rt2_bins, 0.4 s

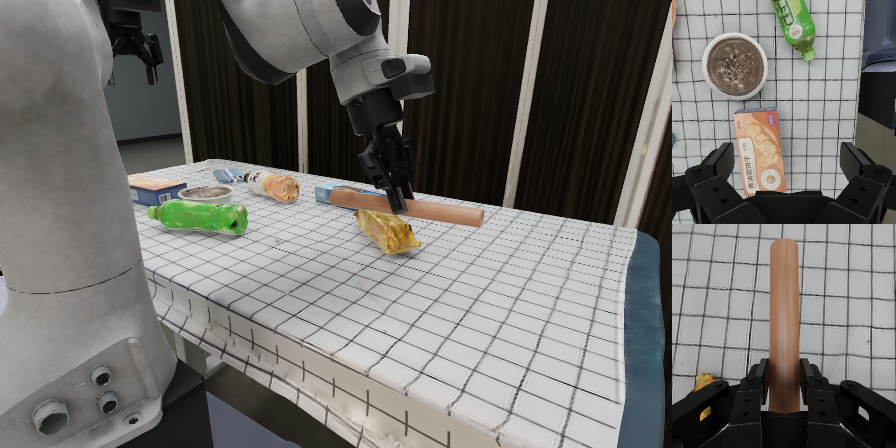R 391 -378 138, 3 -37 -93, -99 -10 0, 25. L 331 254 295, 0 -3 -100, -100 -3 0, 85. Camera -121 -656 310, 74 58 -35, 62 -79 0

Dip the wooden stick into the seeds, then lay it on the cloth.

0 127 127 88 129 129 128 255 128 128 128 128 128 128 0
